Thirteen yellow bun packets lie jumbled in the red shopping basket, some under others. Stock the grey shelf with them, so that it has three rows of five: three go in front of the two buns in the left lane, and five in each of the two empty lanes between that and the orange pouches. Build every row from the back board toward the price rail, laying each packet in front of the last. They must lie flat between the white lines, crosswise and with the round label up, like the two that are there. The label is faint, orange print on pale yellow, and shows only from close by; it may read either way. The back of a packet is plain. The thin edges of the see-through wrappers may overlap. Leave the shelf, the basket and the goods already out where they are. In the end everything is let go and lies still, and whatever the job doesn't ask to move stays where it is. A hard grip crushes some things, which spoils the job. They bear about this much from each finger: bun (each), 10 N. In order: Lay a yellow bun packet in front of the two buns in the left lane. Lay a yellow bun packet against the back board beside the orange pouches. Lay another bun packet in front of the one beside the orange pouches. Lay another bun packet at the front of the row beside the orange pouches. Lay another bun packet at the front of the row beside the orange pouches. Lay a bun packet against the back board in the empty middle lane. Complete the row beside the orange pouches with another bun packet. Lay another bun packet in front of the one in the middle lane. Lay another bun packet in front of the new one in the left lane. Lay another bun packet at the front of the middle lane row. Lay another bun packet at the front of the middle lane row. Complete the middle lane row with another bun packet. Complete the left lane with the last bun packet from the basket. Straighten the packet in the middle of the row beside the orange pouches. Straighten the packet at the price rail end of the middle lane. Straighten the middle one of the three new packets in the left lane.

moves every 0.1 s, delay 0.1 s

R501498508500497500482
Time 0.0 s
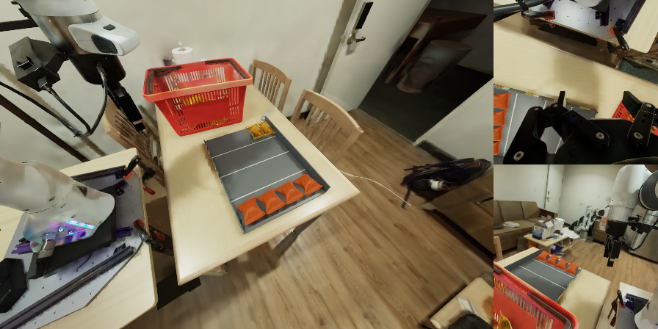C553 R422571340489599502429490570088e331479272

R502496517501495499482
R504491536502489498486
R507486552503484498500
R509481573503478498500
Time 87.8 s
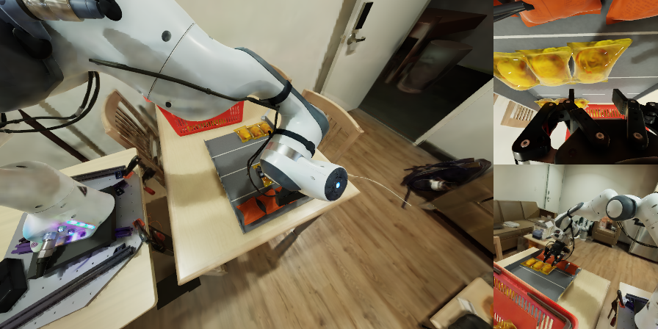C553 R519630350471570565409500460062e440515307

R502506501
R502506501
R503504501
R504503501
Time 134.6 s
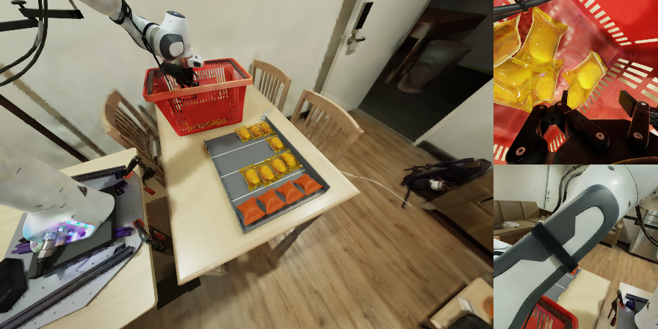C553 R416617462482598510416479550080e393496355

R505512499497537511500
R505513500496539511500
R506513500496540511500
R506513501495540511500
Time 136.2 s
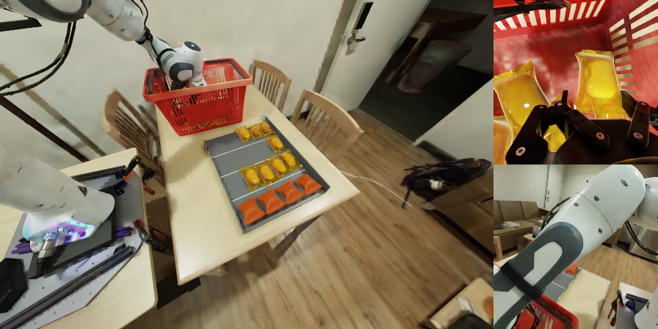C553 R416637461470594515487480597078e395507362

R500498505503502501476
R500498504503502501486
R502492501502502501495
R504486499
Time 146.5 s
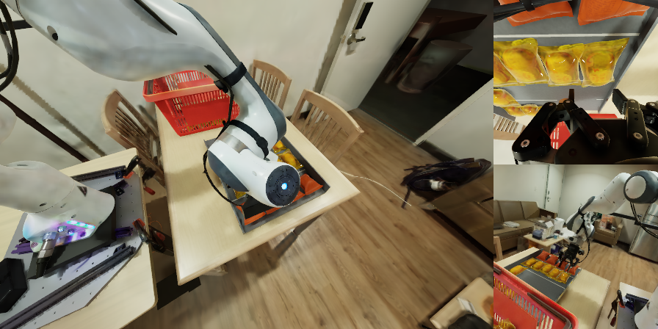C553 R493625336475579556409501458062e423491311

R453433568486507499525
R446440573484508498521
R444444572484509498512
R445445567484509498500
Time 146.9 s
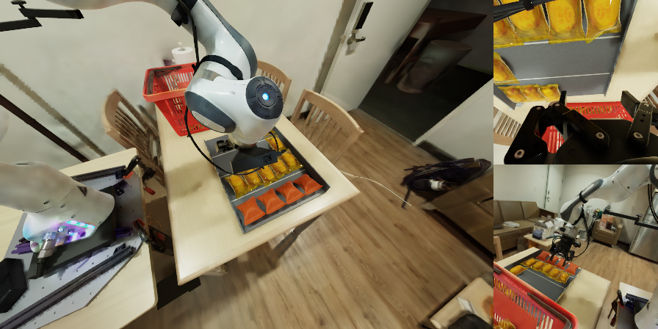C553 R487610355477584548408497462084e409481314

R448447563485510498500
R451448560485510497500
R454449560486511497500
R455450560486511496500
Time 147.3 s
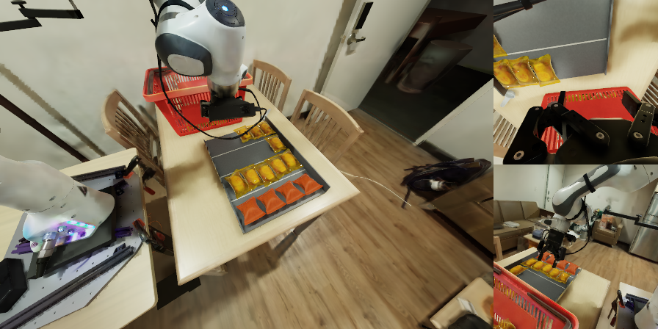C553 R473595383482592534405493469087e393473315

R458451561486511496500
R460454563486511496500
R462457565487512496500
R460465567488512498500
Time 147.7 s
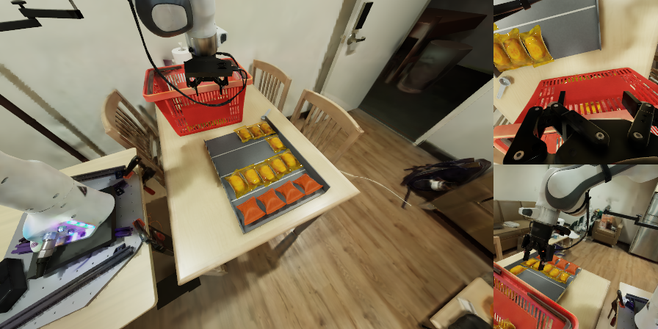C553 R461584403488596524403494476087e385471316

R461473568489512498500
R463493569491512500500
R465509570493511501500
R470531567494511502500
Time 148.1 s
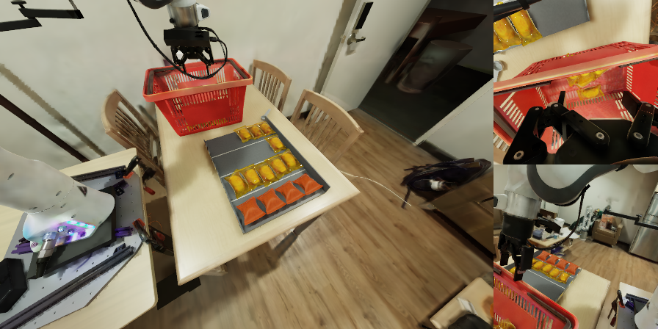C553 R445575429493598517401495486087e384473324

R475546565496511503500
R481558563497512502500
R486565561499512502500
R488567559499511502500
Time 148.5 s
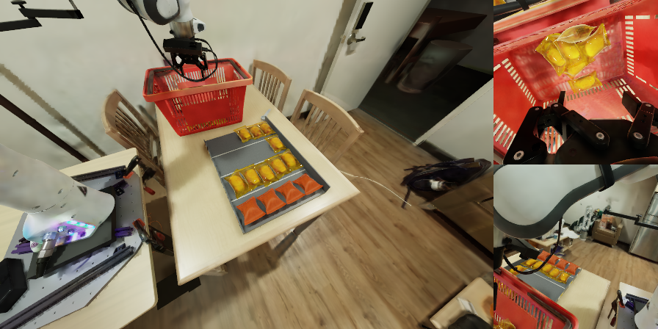C553 R433589448490598515401491494087e389481338

R489566558500510502500
R491556552500509502500
R492547547501509501500
R498526532500507501500
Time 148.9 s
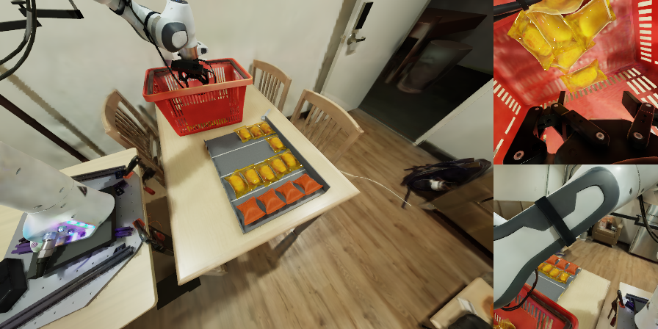C553 R428608462489598516401489500087e393493352

R502509519500505500500e505516512
R506496509500504500500
R507490503500504499500
R508490499499503499500
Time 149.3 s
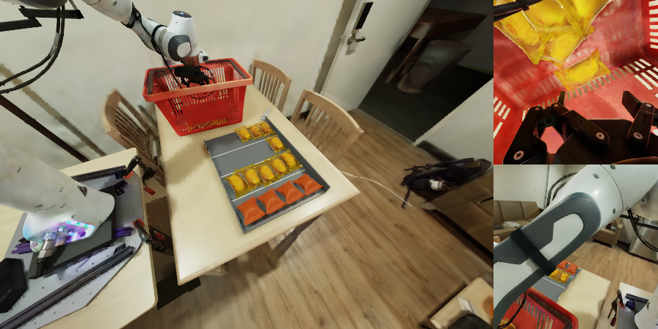C553 R426617471488598517401487504087e394501359

R507491498499503499500
R504493496
R502495495
R499497495
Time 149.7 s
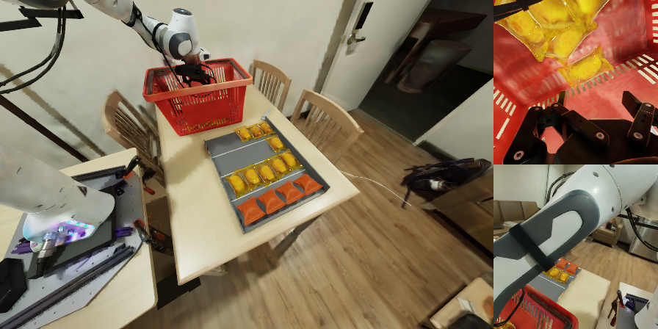C553 R428616472489598518401488506087e395501358

R498497495
R498497496
R498497497
R499499497
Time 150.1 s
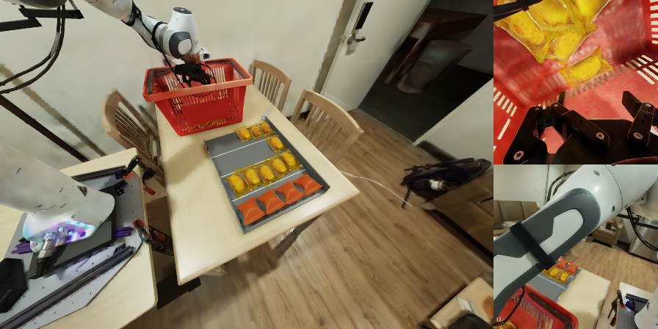C553 R428615471489598517401487507087e395501358

R499500498
R499501498
R499502498
R500501498
hold
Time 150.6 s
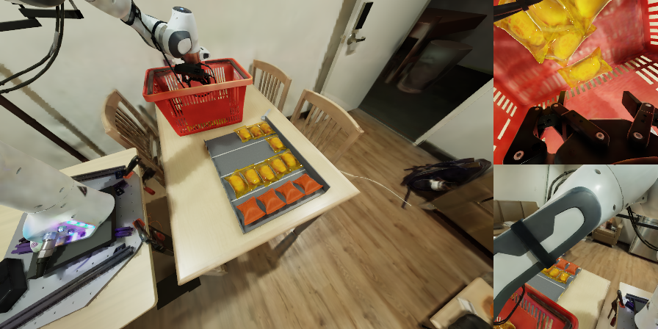C553 R428615471489598517401487507087e395501358

hold
hold
hold
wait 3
R506505504498500499460
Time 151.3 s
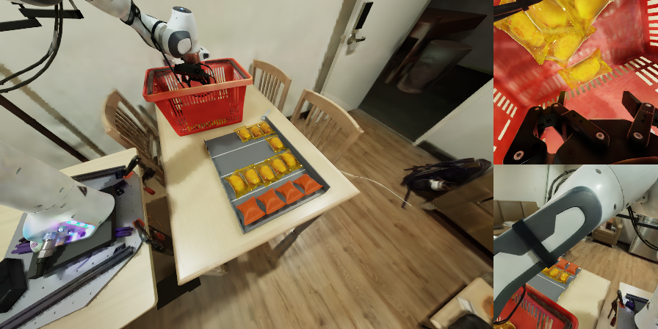C553 R428615470489598517401487507087e395500358

R511510507497499499460
R523520513493499499460
R534530521490500500460
R542545529488500499460
